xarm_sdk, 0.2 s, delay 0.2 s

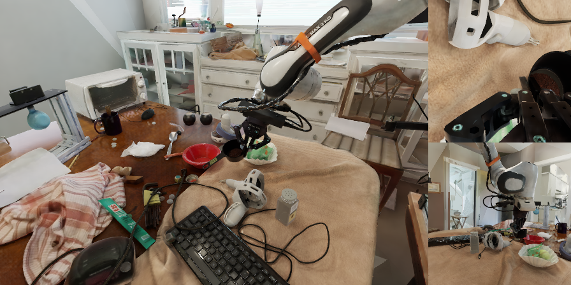R 627 -51 104, 19 29 -94, 96 13 23, 6. Camera 386 536 533, 45 -73 -52, -86 -51 -3
arm.set_servo_cartesian([627.1, -50.8, 104.2, 166.0, -15.0, 101.2])
arm.set_gripper_position(58)

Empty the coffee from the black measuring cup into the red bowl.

arm.set_servo_cartesian([629.0, -49.6, 101.2, 165.9, -15.1, 101.4])
arm.set_gripper_position(5)
